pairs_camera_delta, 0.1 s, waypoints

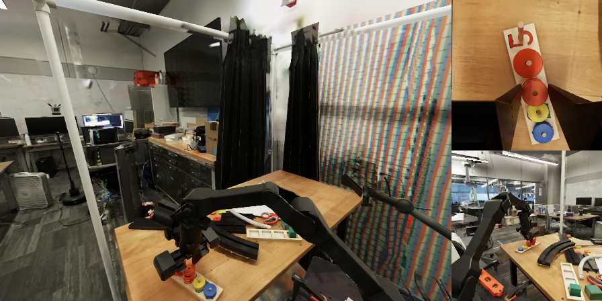R -115 350 553, -15 89 43, 75 -18 64, 34. Camera 524, -2 -97 -24

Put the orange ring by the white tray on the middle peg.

position x=+0 y=+2 z=+1 rotation rx=+0.2 ry=+0.1 rz=+0.3 grip=-3
